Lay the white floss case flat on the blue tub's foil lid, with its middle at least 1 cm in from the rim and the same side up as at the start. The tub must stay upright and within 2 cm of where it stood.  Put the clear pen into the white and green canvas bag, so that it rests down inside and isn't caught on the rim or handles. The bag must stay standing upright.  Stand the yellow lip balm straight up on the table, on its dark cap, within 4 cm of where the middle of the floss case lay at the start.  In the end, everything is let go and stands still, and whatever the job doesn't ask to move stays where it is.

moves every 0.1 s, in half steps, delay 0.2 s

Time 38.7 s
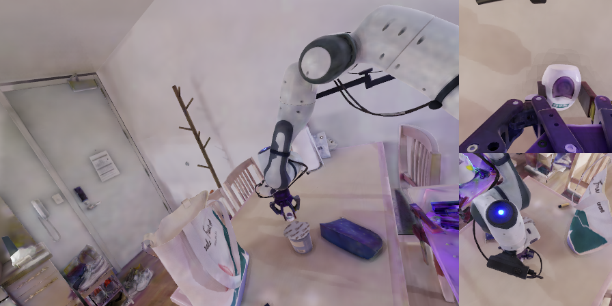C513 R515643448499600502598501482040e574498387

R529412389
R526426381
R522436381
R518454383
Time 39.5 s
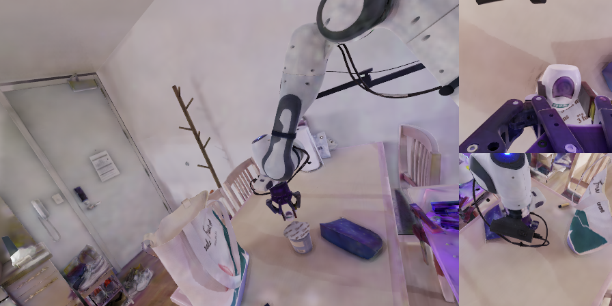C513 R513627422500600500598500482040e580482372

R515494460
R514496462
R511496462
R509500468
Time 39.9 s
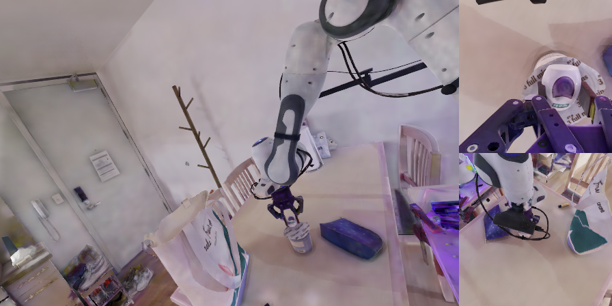C513 R513629417501600500598499482040e580481370

R510502476
R510506483
R511502486
R510502487
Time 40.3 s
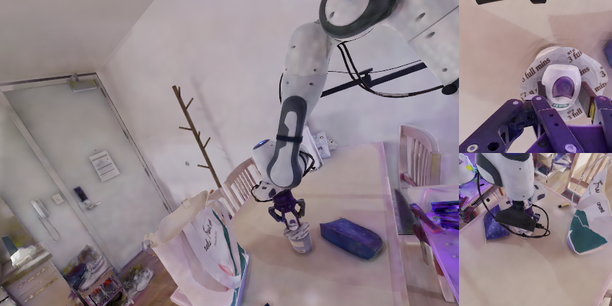C513 R513631414501600500598499482040e580482370

R510502487
R510502487
R510504487
R510504487
R510504487
R510504487
R510504487
R510504487
R510502487
R510502487
R510502487
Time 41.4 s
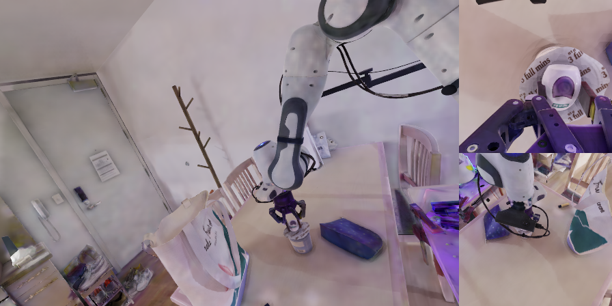C513 R513631414500600500598500482040e579482370

R510502487499500502519
R510502487499500502519
R510502487499500502519
R509500489498500499512
R507494492
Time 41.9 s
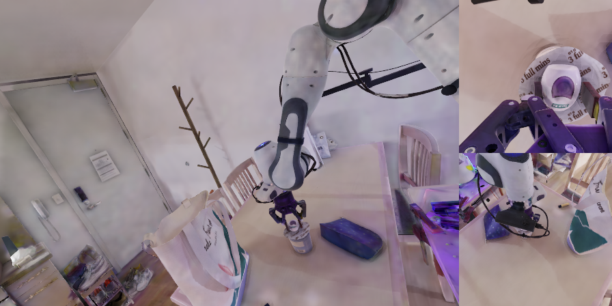C513 R514632414500600500598500482051e579482370

R502490497
R502490497
R502490497
R504490498
R504490500
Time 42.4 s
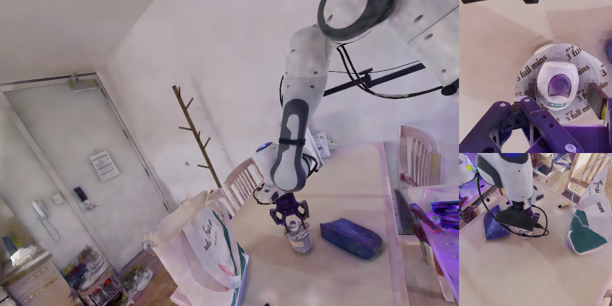C513 R514633413500600500598500482059e579482370

R506492501
R507494500
R505488499
R504480498
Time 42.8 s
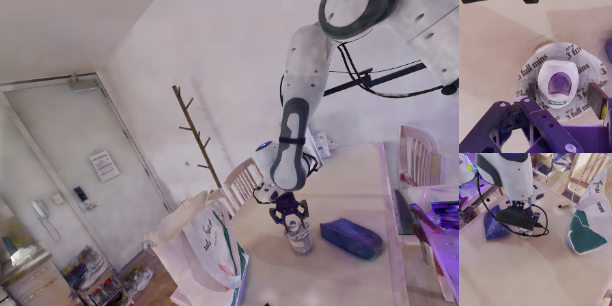C513 R514632413500600500598500482059e580482369

R501460491498504503500
R500446481497510505500
R499436458494520510489
R497434438492528514489
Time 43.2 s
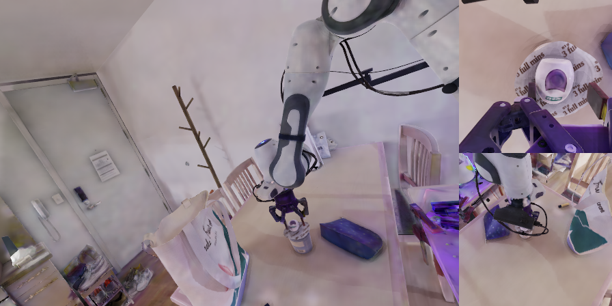C513 R514629413500600500598500481059e582480368

R493452417491534515492
R489470405491536515500
R489486417492532514500
R477504421493532517500
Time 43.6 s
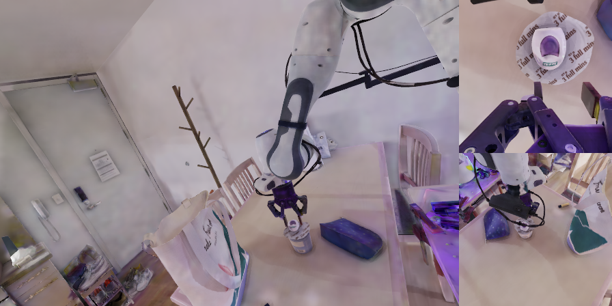C513 R513620404494600496595505468047e587475362

R466516424493534517500
R460522430493534517500
R447526432491534515500
R437532434489534514500
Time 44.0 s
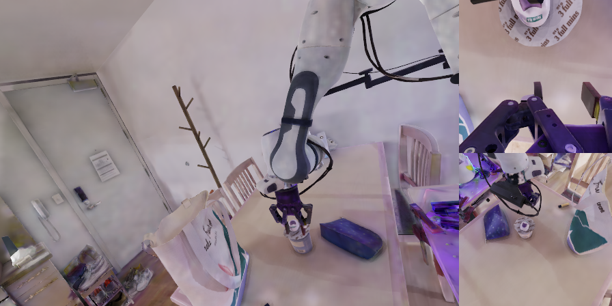C513 R510620389485598492586509451047e589473358

R431536443489532514500
R421544449487534513500
R412548452487534513500
R407548461487534513500
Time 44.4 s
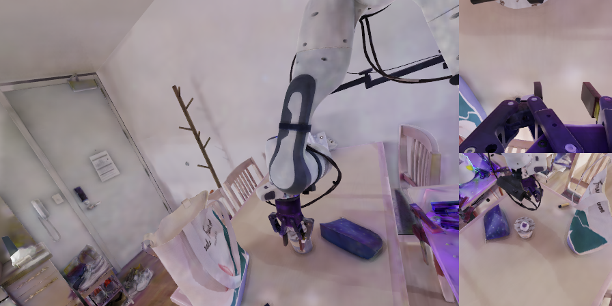C513 R504622379477597489577511437047e586474357

R398550465485534514500
R393552469482534515500
R391552475482534515500
R390556481480534514500
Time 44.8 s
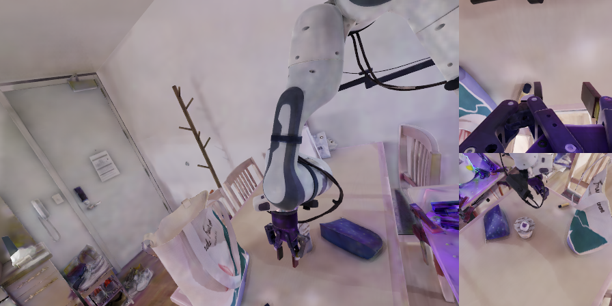C513 R493626371470594487565511425047e579479361

R394558486481534512500
R402558489481532512500
R420552494485526510500
R432550497486522508500
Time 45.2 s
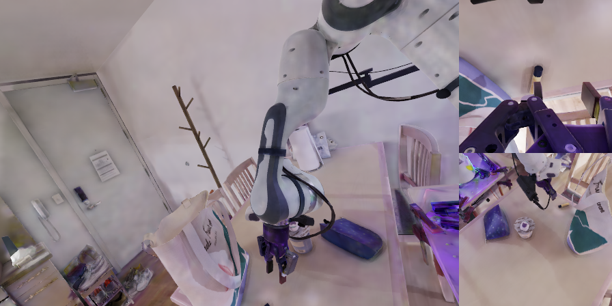C513 R481631367462591484553507416047e572486368

R442546500489520507500
R446542501490518506500
R452540499492516505500
R458538501492514505500
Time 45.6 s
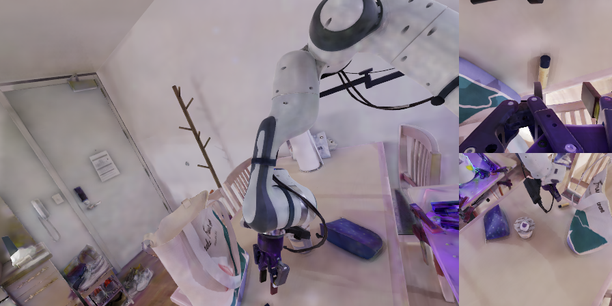C513 R475634365459589482547504412047e568492374

R464534502495512504500
R467534504495512504500
R469536505495512504500
R470536503495512504500
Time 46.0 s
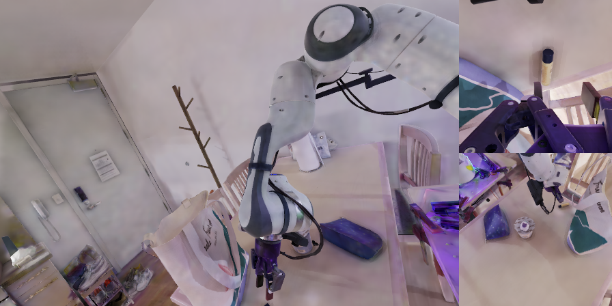C513 R471636364456588481543501410047e566496377

R475536504496512502500
R478532506497510501500
R483528506499508502500
R484524507
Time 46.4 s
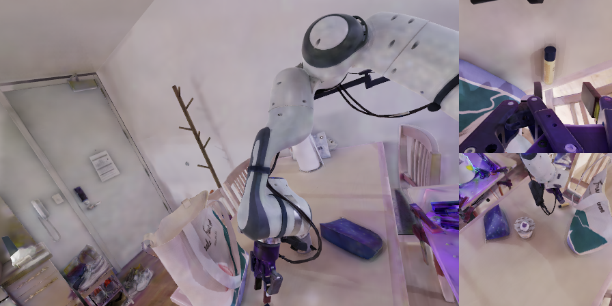C513 R469638364455587480540500408047e565499380

R487524506
R489524507
R490522506
R492518502
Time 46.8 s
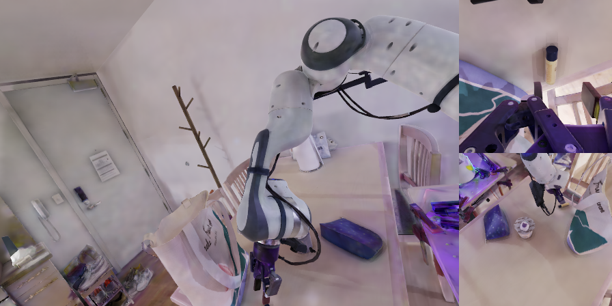C513 R468638364454587481539500408047e565501381

R495510501
R496502500
hold
R500494500
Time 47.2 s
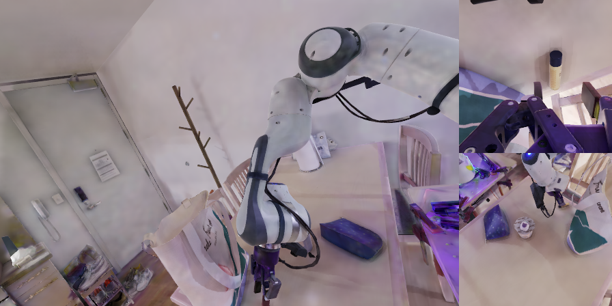C513 R467641365453586481536499407047e563504382

R503496499
R504496498
R504498500
R504498500
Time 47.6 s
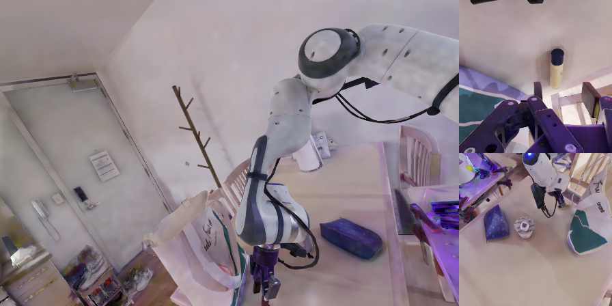C513 R467641365453586481537500407047e563504382

R504498500
R504498500
R504498500
R504498500
R505498503
R505498503
R506498501
R506498501
R506500501
R504500500
hold
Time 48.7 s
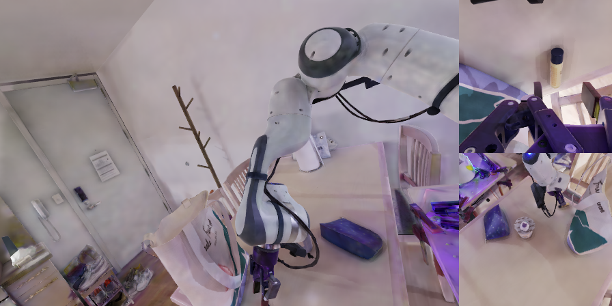C513 R467641365453586481537500407047e563504382

hold
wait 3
R497512498498496499500
R493522496498494499500
R487540495498490499500
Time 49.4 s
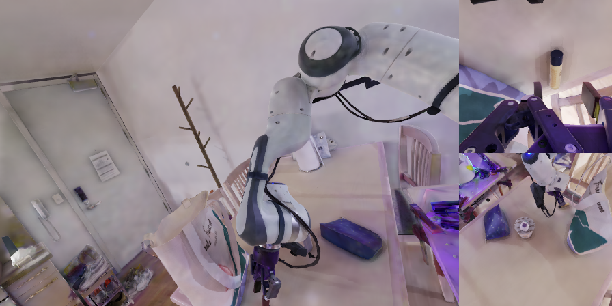C513 R467641365454587482538501407047e563504382

R476554493497488501500
R470558492499488502500
R467562492498492503500
R471552494498494503500
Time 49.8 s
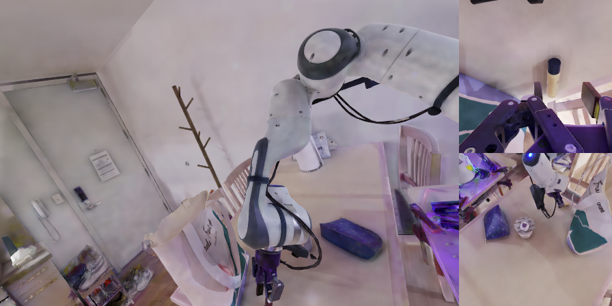C513 R468644364456588481540500409047e562505381

R472542497498496503500
R475530504
R475522504
R477518503
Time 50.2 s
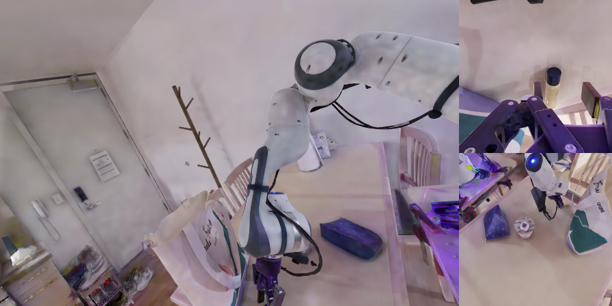C513 R467650363457588479542499409047e559509382

R480518502
R481518500500496504460
R481520500500496504460
R484518500498498503460
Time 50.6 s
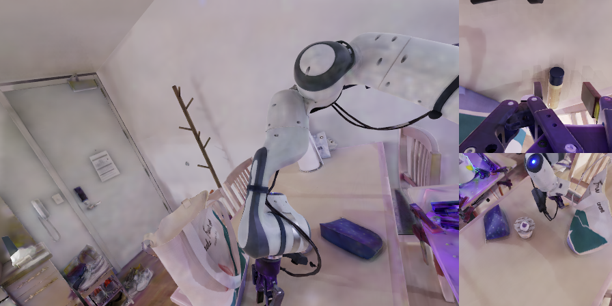C513 R466650363456588479542500409044e559510382

R489514503498498503466
R494508503499500502476
R498502503499500502484
R502502501500500500484
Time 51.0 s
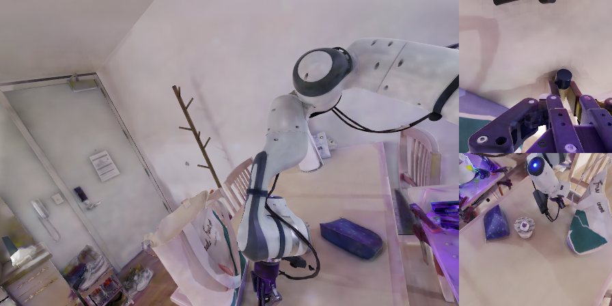C513 R464652363456587478543500410016e558512383

R503502499500500500484
hold
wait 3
R507492504
R510482506
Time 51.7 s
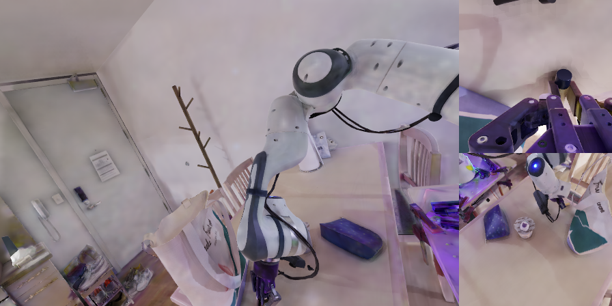C513 R464652363455587478544500410016e558513383

R522460522500504500490
R532438535500506500490
R554410558501510498490
R573388576502512497490
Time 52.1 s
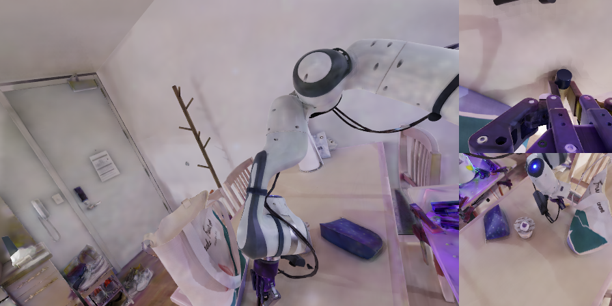C513 R464651365455586478542500409016e559512384

R591378589503516495490
R581400560500512493490
R590404560498516492490
R586418551495516492490
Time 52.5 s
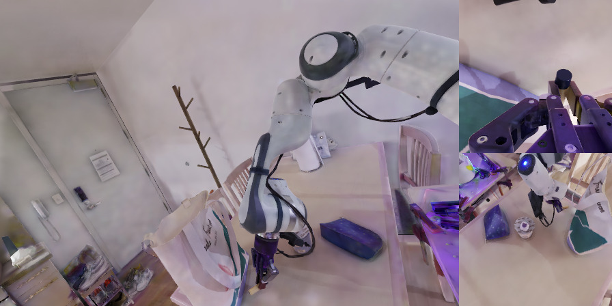C513 R469641379452586483537502407015e568504387

R583422552495518492490
R581426555497518494490
R568438538497516494490
R566442537497516494490
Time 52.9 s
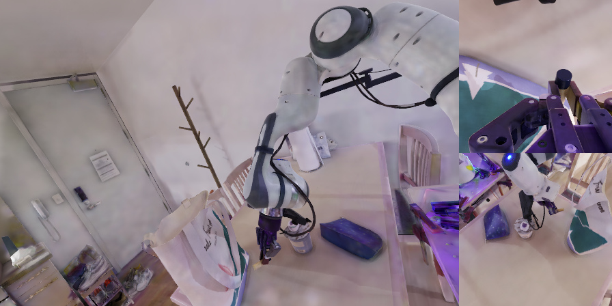C513 R479631392451586487530502405015e578494387

R567446540495516492490
R571444549495518492490
R563450539496516495490
R565454543496516495490
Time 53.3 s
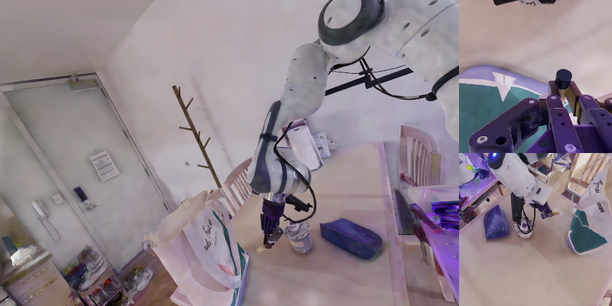C513 R485627399451587489525502403015e584489386

R567458547496516495490
R571462553496516495490
R562464541496514495490
R562472544498514496490
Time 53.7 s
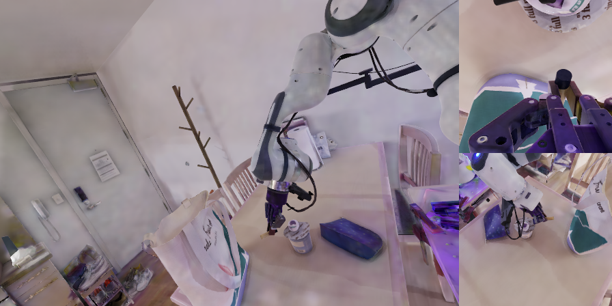C513 R491623409451587492518501402015e590486385

R563478547498514496490
R567484556498516496490
R559486542498512496490
R557496545498512496490
